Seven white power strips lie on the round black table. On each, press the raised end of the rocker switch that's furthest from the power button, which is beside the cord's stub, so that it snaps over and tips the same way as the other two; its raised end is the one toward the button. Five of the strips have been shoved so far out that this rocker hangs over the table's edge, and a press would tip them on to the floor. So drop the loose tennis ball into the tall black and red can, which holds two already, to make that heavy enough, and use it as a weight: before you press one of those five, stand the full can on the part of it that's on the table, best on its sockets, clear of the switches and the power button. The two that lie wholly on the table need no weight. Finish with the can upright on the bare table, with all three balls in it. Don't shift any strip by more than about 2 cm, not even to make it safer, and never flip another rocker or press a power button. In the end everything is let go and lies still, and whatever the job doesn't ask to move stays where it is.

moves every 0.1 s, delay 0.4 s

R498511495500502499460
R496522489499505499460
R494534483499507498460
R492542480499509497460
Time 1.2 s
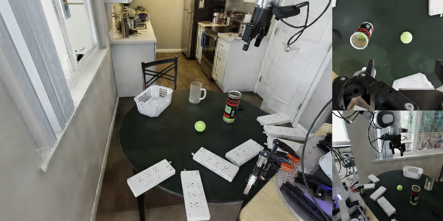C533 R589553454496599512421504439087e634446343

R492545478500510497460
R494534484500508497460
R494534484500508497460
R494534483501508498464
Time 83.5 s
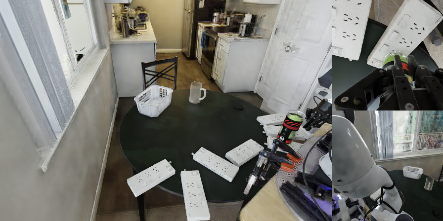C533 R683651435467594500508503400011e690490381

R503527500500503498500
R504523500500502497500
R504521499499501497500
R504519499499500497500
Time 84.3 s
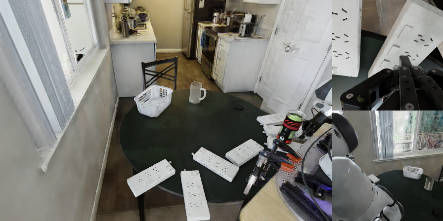C533 R682666435461592503499503400000e697505382

R503514497499499496500
R504511497499499496500
R504509497499499496500
R505508497499499496500
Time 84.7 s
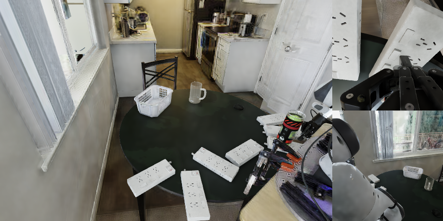C533 R681669435461592503498503400000e697508383

R503507497499499497500
R501505498
R501502499
hold
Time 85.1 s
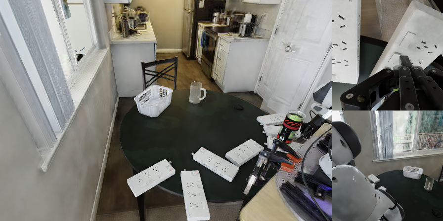C533 R682671435463593503499502400000e697509384

hold
hold
hold
R500502500
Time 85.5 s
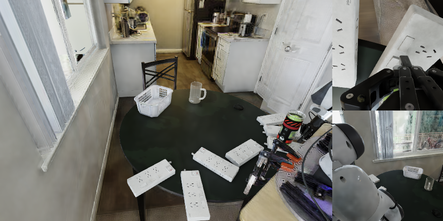C533 R682672435464593502500502400000e696509385

R500505500
R500507500
R500509501
R501511501500501501500
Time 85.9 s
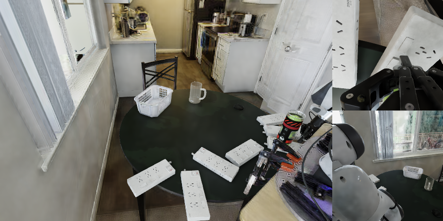C533 R682672435464593502499502400000e696510385

R501511502
R501508501
R500505501
R500502501
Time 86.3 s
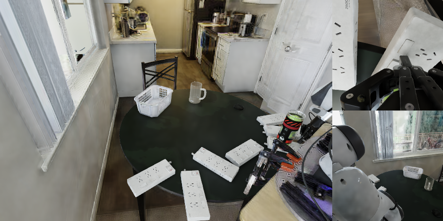C533 R683674434464593502499501400000e696511385

hold
hold
hold
hold
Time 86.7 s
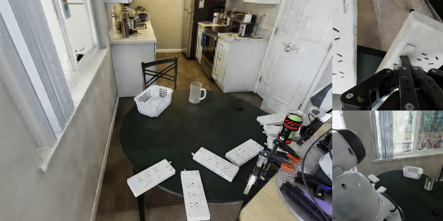C533 R683676435464593502498501400000e696513386

R501488500
R502475499
R501458503501495498540
R499442506501490496540
R493433508501483493540
R488431508501478491540
R485432508501474489540
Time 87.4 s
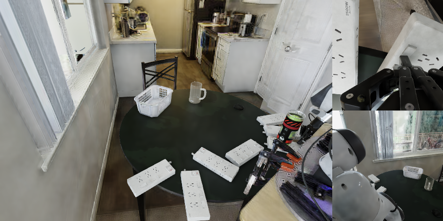C533 R684675436465594502499502400001e696511386

R483435507500473488540
R485437505500473487540
R488439504500473487538
R489442501501473487529
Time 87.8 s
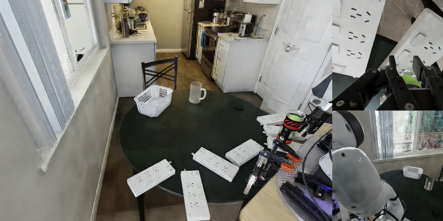C533 R683659443472596502516506402040e689498387

R489444498501473487520
R481449486503475486511
R473452477504477486500
R473463473505483489500
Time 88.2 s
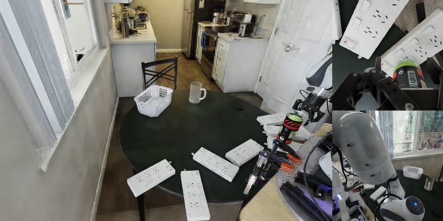C533 R679644450484599499542506409076e678485389

R477472473504490492500
R485480476504495495500
R491485480503498496500
R493488483503499497500
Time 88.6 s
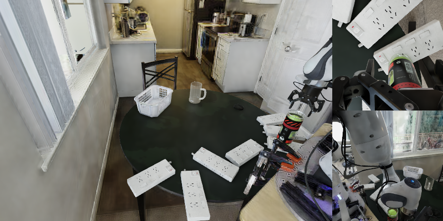C533 R674635450496600500561502421087e668476389

R493488485503500497500
R491488486503500497500
R492488488503500498500
R493488490
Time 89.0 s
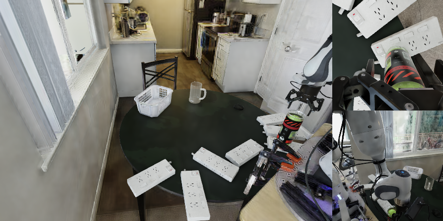C533 R669631445501600503567501425087e660470388

R496488492
R498489493
R499489494
R499490494
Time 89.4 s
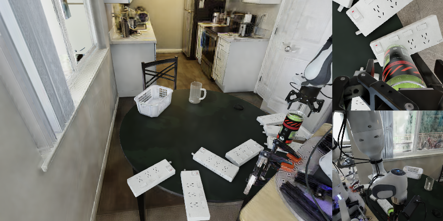C533 R667631443503600505567502426087e657469388

R498491495
R498493496
R499496498
hold
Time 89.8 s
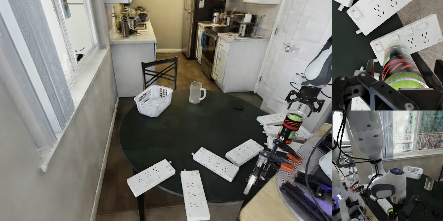C533 R667630442503600505567502426087e656468388

hold
R501502501
R500502501
R500502501
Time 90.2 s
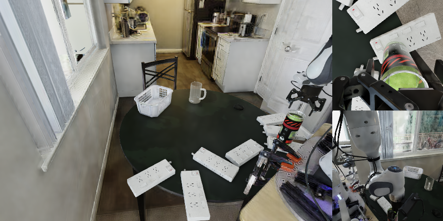C533 R667628441503600506567502426087e655466386

R500502501
R500502501
R500502501
R500502501
R500502501
R495507496498499501500
R489512490497498502500
R484515485496498502500
R480515481495497502500
R479511481496497502500
R479507481496498502500
R486503487498499502500
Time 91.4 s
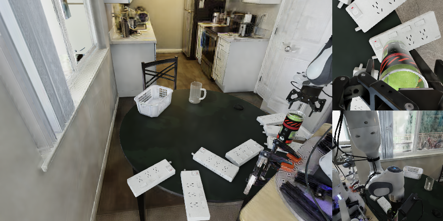C533 R665630439503600504567501426087e655467387

R492501492
R496499496
R497499498
R497499499500500501460
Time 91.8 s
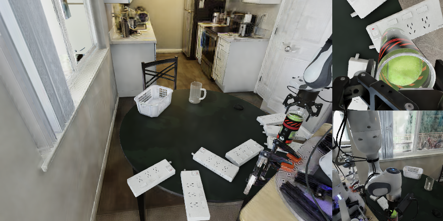C533 R660633434501600500569500428087e654468388

R498499499500500501460
R499499499500500500460
R500499499500500500460
R501499499500500500460
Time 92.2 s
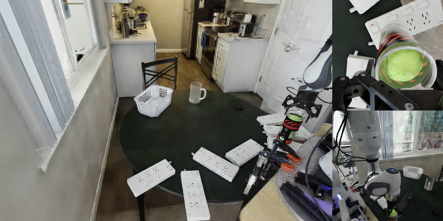C533 R659633433500600500569500428086e654468388

R501499499500500500460
hold
hold
hold
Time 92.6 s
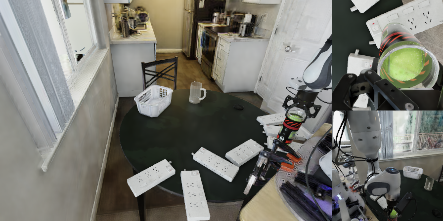C533 R658633433500600500569500428075e654468388

hold
R500488500500502500490
R500476500500505500490
R489460505500512500490
R479446509499518499490
R466453513499519498490
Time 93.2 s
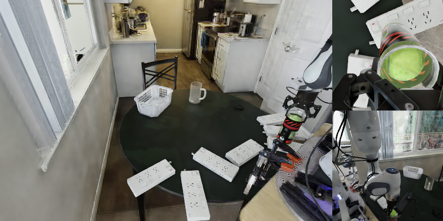C533 R658633433500600500569500428075e654467387

R458465515499518498490
R454479515498517498490
R463489511498513499490
R463495514498513500490
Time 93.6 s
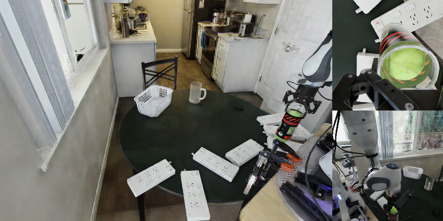C533 R655625435498600501561502421075e653463382

R462496518499514500490
R458497523499515499490
R465497522499512499490
R463498523498512499490
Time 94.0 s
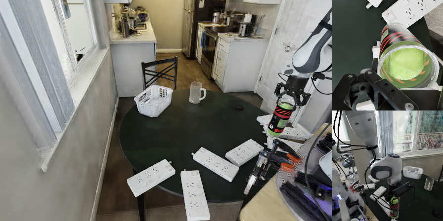C533 R642619438499600500547501412075e644458379

R462500524498513500490
R458502526498515500490
R465503523498512500490
R462504524498512500490
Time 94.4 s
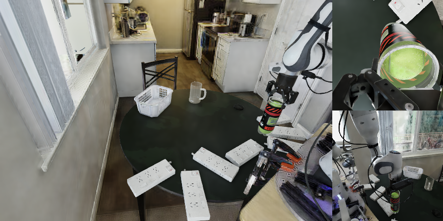C533 R632618442500600501537501407075e640459380

R461505525498513500490
R456504527498515500490
R463505523498512499490
R460505522498513499490
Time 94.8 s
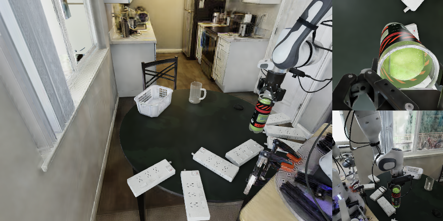C533 R621617446500600500526501403075e636459381

R458505522498514499490
R454504523498516500490
R461504520498513500490
R459504518498514500490
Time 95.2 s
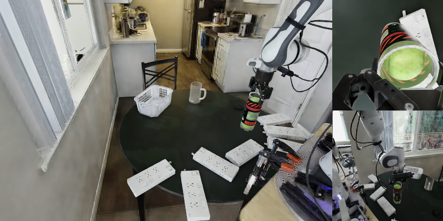C533 R611617451500600500514500401075e631461384

R457505516498515500490
R451505515498517499490
R460505512498514499490
R457505509498515499490
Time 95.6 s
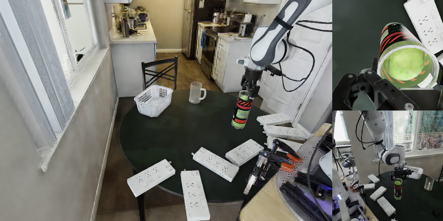C533 R599617455499600500501500400075e626463386

R456505506498517499490
R454504504498518499490
R450504499498519500490
R448504494498520500490
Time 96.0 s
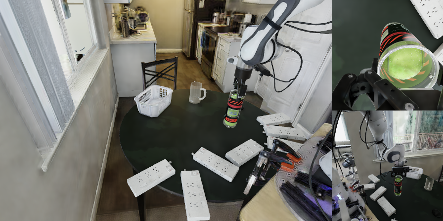C533 R587617457499600500486500401075e620465388

R453504493498519499490
R455504487498520499490
R456504483498520499490
R459504481498519499490
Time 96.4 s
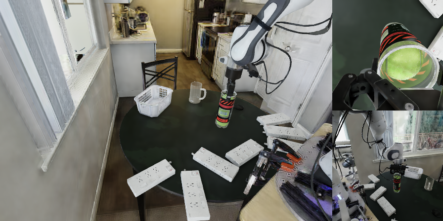C533 R574617456499600500468499405075e614467388

R461504476498519499490
R463503472499520499490
R464503468499520499490
R467502462499519499490
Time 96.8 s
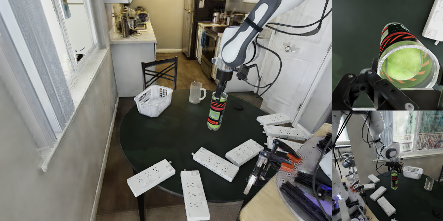C533 R563617451498600499453499412075e609467386

R470501459499518500490
R473499458500518500490
R481497468501514500490
R483495466501514500490
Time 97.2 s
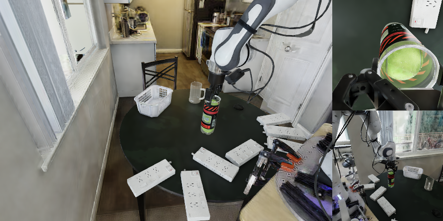C533 R553618442499600498437498422075e603467383

R484494463501514501490
R483494458501515501490
R486494465501512501490
R485494463500513500490
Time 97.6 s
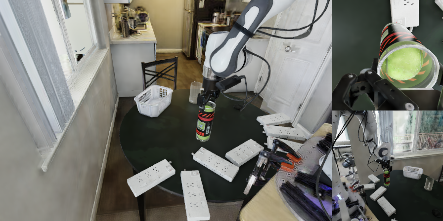C533 R545619431499600498426498433075e599466379

R485493461500514500490
R483494457501515500490
R486494465501512501490
R485494463501512501490
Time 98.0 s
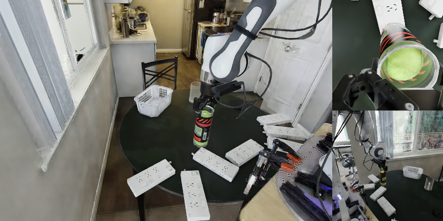C533 R541619420499600498418498443075e596465374

R485494462500513501490
R484494458500515501490
R486495465501512500490
R485495463501512500490
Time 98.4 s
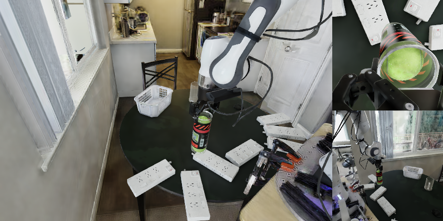C533 R537619408499600498412498453075e594463369

R485495462501513500490
R483495458501515501490
R486494466500512501490
R486498466500512501490
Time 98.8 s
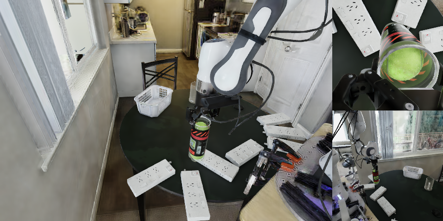C533 R532619396498600498406498465075e591462363

R487500470500513501490
R487502471501513501490
R488504473501511501490
R489504477501509500490
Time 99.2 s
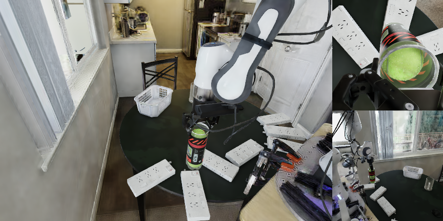C533 R528619385498600498403498477075e589462358

R491508485500507500490
R493511492500506500490
R494513497500505500490
R494515498500505500490
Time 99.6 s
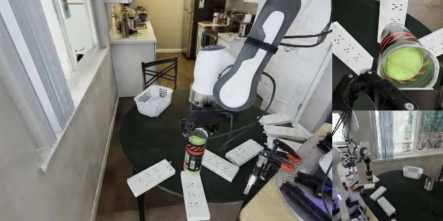C533 R526619377497600499401497486075e588462354

R493515497500504500490
R492515497501504500490
R490513496501503501490
R490510497
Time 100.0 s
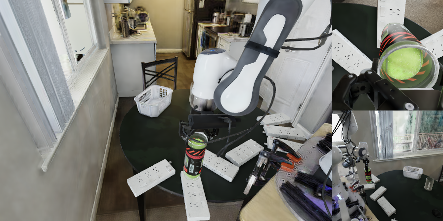C533 R526622375498600499400498491075e586463353

R490508498
R490506499
R490504499
R490504499
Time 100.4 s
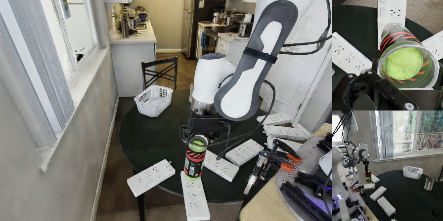C533 R526624374497600499400497493075e584464353

R490504499
R492504499
R494504500
R497503501
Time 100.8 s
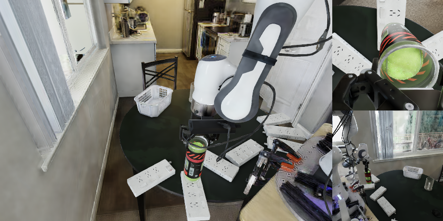C533 R526625374497600499400497494075e583465353

hold
hold
R502499500
R502498500
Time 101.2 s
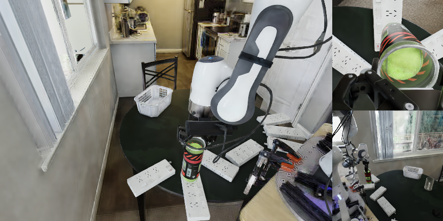C533 R523626373497600500400497495075e582466352

R502498499
R502498499
R502498499
R502498499
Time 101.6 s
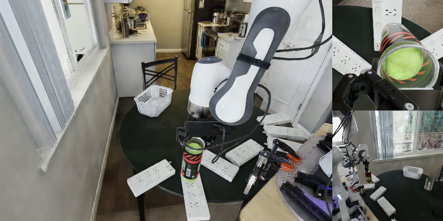C533 R523626374497600500400497495075e581467352

R502498499
R502498499
R500505500499500499490
R499513500499500498490
R498516501
R496520501499500497490
R494521502
R493521502
R493516502
R494512501
R494508501
R495506501
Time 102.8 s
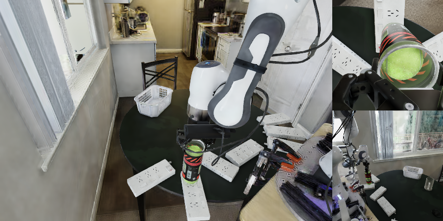C533 R524630374499600499400499495075e579469353

R495505501499500499514
R495505501499500499512
R496505500499500499512
R499505500499499499507
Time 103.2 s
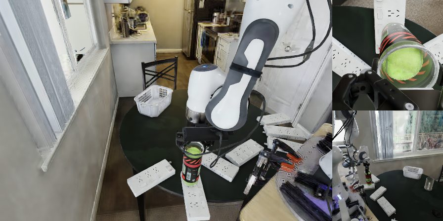C533 R523632374499600499400499495075e577470353

R501505499
R502504499
R502502499
hold
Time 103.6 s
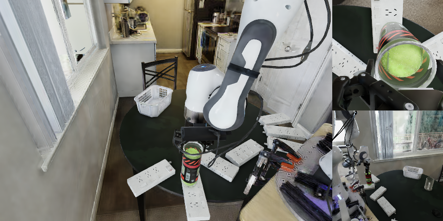C533 R522632374499600499400499495087e576471354

hold
hold
hold
R501498489501500498500
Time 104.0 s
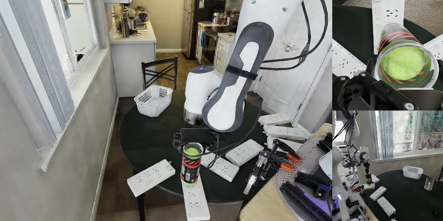C533 R522634374500600499400500495087e575472354

R501497478502500496500
R502496464503501494500
R502494455505501493500
R503492453506502493500
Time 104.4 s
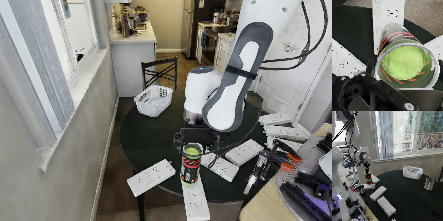C533 R522634374500600498400500494087e575472353

R507498455508502489500
R511504460510502486500
R509504476509501489500
R508511489512501487460
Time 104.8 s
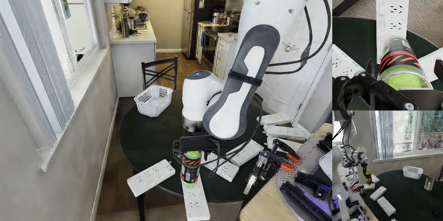C533 R523634364506600499400506493087e574472347

R510518499514501484460
R511526506516501481460
R510533507517500480460
R509538509517500480460
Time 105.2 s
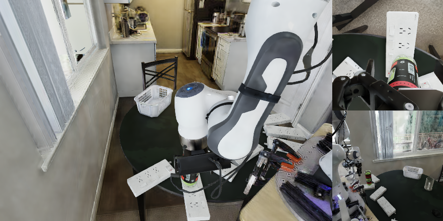C533 R526635350519598504402519494086e572473334

R508541511518499479460
R506543513518499480460
R504544514518498481464
R500546515515498487475
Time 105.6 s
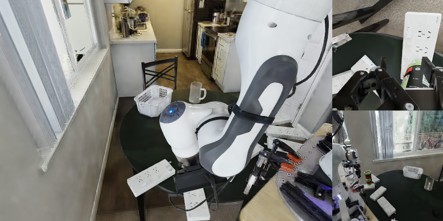C533 R531640347538592513408538496050e567480327

R496545516512498494484
R495540516510498498494
R495532515508499500500
R494523512507499501500
